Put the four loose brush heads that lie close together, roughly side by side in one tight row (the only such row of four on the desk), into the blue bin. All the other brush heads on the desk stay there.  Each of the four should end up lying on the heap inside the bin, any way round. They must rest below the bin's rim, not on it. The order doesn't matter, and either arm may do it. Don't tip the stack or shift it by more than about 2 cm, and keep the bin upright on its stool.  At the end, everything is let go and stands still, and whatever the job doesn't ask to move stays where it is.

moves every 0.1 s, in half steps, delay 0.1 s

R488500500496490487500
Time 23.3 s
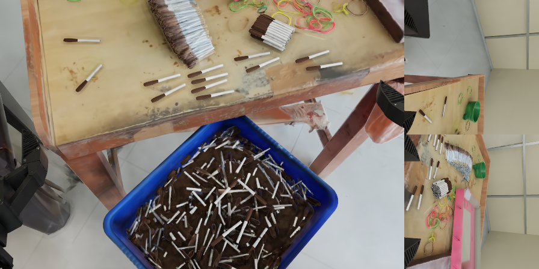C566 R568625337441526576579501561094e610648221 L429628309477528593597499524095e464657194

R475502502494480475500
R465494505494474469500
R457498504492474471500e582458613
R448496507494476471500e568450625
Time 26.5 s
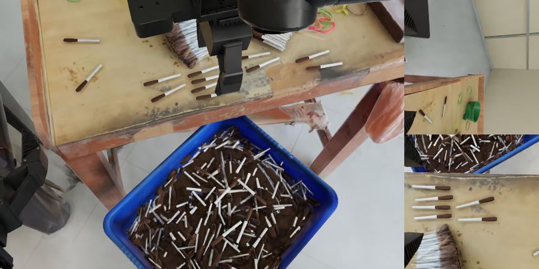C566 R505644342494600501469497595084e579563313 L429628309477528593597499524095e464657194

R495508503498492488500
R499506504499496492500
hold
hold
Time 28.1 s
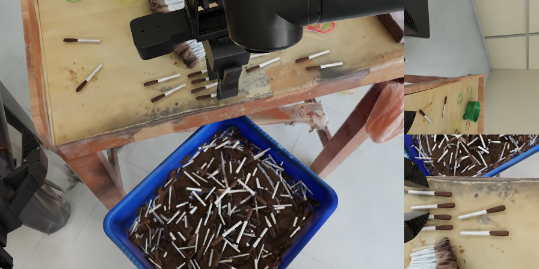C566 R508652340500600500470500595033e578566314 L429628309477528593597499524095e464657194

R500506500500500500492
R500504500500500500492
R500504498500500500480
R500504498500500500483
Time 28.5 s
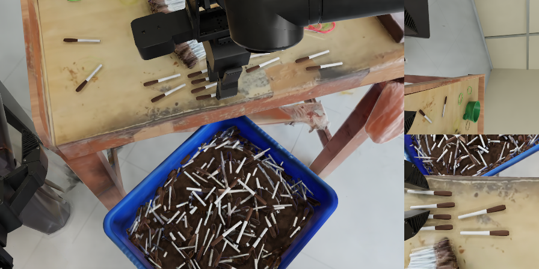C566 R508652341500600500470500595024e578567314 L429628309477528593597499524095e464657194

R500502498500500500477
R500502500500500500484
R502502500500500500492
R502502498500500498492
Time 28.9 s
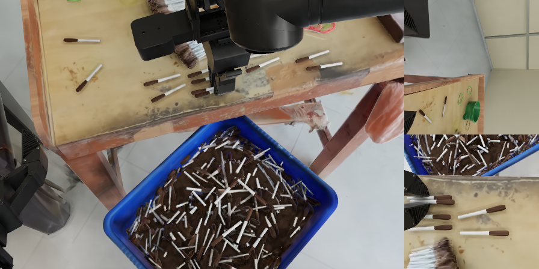C566 R508652341500600500470500595008e578567314 L429628309477528593597499524095e464657194

R502496498500500498492
R502492500
R500478498
R498466498
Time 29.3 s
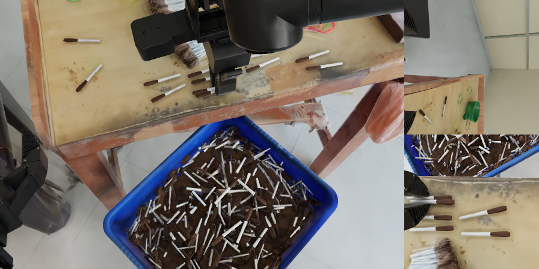C566 R508652340501600500470500595008e578566314 L429628309477528593597499524095e464657194

R497462493
R497464490
R497476493
R496488497
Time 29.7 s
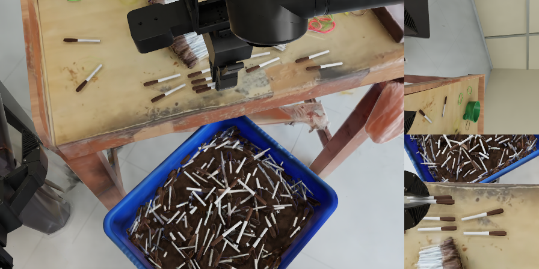C566 R508645339501600500470500595008e578562313 L429628309477528593597499524095e464657194

R498496500
R498496500
R498496500
R498496500
R498496500
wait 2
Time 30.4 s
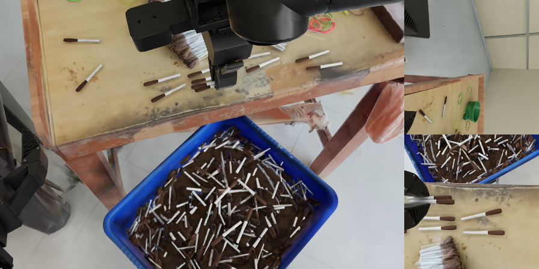C566 R508645339501600500470500595008e578562313 L429628309477528593597499524095e464657194

R501498480498498500493
R500498460496496499493
R498500443496494499493
R500506433494494497493
R499508437494494497493
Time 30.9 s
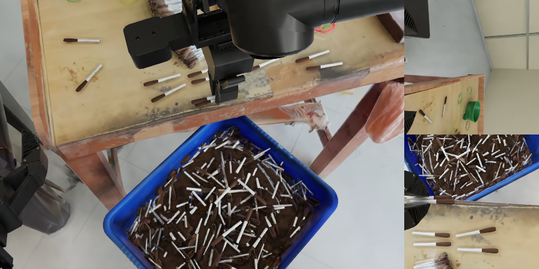C566 R508645328502600497467504594008e578562313 L429628309477528593597499524095e464657194

R499516439494492497493
R499524435494492497493
R498530429492492497493e486508502
R497520451494494499493e488496498
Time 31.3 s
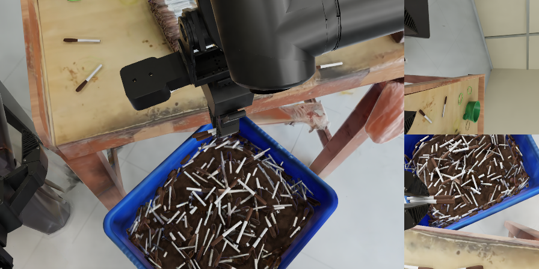C566 R508649314504600492463509592008e577565314 L429628309477528593597499524095e464657194

R500526462496494497493
R501540452494494497493
R501548439492492497493
R500532460494496497493e484502500
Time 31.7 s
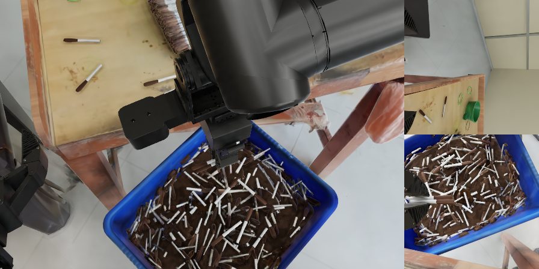C566 R509656305506599489459513590008e574568314 L429628309477528593597499524095e464657194

R500538462494494497493e480496497
R500548470496494497493
R504558456492494497493
R503544466494496497493
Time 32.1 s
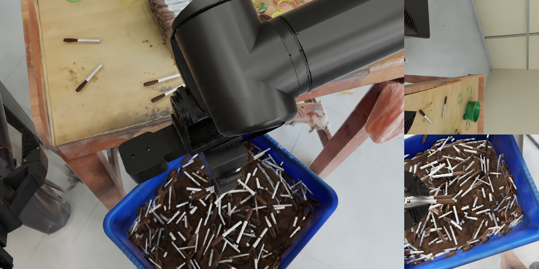C566 R508664298508599485456517588008e570570314 L429628309477528593597499524095e464657194

R502540476496496497493e482504497
R501540482496496497493e480498497
R505536491
R503530490498498498493
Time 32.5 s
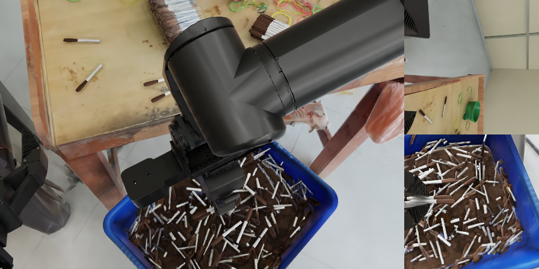C566 R508672293509598483454519587008e567573314 L429628309477528593597499524095e464657194

R502526488
R501520492498498500493
R501518494e490496499
R501516494498498498493e488494496
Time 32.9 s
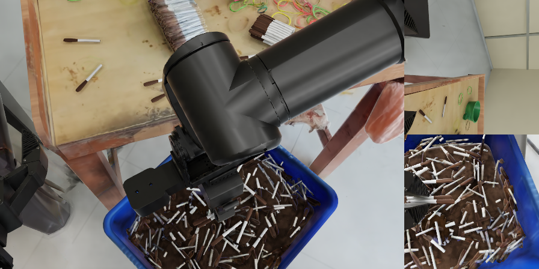C566 R509676291510598481453521586008e566575314 L429628309477528593597499524095e464657194

R500512500
R500512498
R501512496
R501510496498498500514
